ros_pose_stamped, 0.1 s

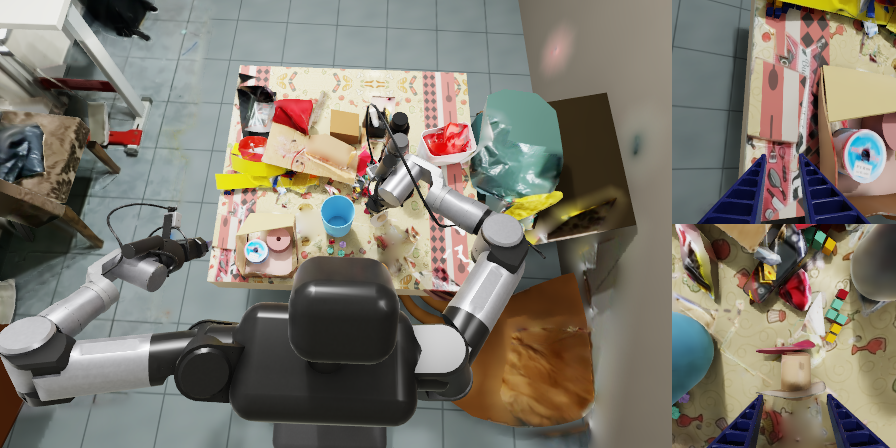R 445 -155 86, 17 11 -98, 47 -88 -2, 53. L 306 372 111, 51 -24 -82, 5 -95 31, 29. Camera 13 -11 1206, 31 0 -95, 3 -100 1
right_pose: {position: {x: 0.4447, y: -0.1548, z: 0.0858}, orientation: {x: -0.966, y: -0.239, z: -0.095, w: 0.035}}
right_gripper: {position: 0.0529}
left_pose: {position: {x: 0.3058, y: 0.3720, z: 0.1111}, orientation: {x: 0.953, y: 0.063, z: 0.259, w: 0.144}}
left_gripper: {position: 0.0286}

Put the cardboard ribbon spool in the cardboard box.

right_pose: {position: {x: 0.4477, y: -0.1559, z: 0.0797}, orientation: {x: -0.967, y: -0.235, z: -0.092, w: 0.036}}
right_gripper: {position: 0.0521}
left_pose: {position: {x: 0.3057, y: 0.3718, z: 0.1111}, orientation: {x: 0.953, y: 0.062, z: 0.259, w: 0.144}}
left_gripper: {position: 0.0277}
